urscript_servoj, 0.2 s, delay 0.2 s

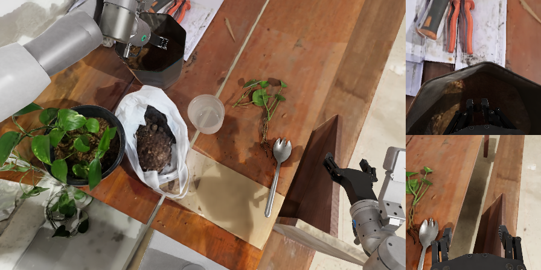R joints -7 19 -2 -124 30 62 -10, 464 -211 127, 78 16 -60, 18 -98 -3, 72. L joints -83 45 94 -66 -118 47 32, 611 328 101, 45 1 -89, 2 -100 0, 14. Camera 217 48 769, 28 10 -95, 36 -93 0
servoj([-0.1286, 0.3396, -0.0320, -2.1690, 0.5248, 1.0828, -0.1720]) # right
rq_move(0) # right
servoj([-1.4408, 0.7895, 1.6401, -1.1441, -2.0658, 0.8267, 0.5554]) # left
rq_move(204) # left

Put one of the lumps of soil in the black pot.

servoj([-1.4378, 0.7706, 1.6456, -1.1156, -2.0511, 0.8334, 0.5351]) # left
rq_move(219) # left
